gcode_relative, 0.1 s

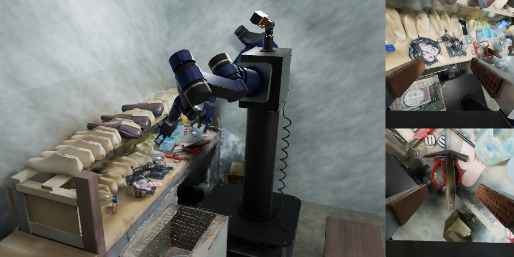R 403 -337 122, 23 24 -94, 73 -68 1, 75. L 366 281 285, 48 -39 -78, -23 -92 32, 75. Camera -350 1651 911, 36 -87 -34, -93 -38 0

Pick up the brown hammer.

T1 G91 G1 X0.0 Y2.2 Z-4.9
T2 G91 G1 X7.4 Y-18.7 Z-14.0 A1.9 B3.0 C2.7 S75.4
